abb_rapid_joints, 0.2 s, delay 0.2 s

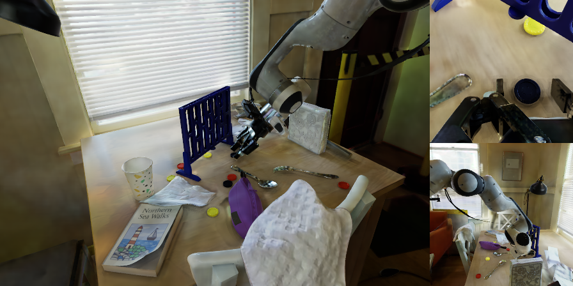R joints 2 57 0 -91 93 149 50, 728 95 14, 45 54 -71, 76 -65 -1, 59. Camera 174 731 510, 63 -61 -47, -72 -70 -6
MoveAbsJ [2.1,56.6,0.3,-91.1,93.3,149.3,49.6], vmax, fine, tool0;
g_MoveTo 59.3;

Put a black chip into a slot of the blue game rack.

MoveAbsJ [1.5,57.1,0.2,-91.1,92.9,148.3,48.4], vmax, fine, tool0;
g_MoveTo 60.0;
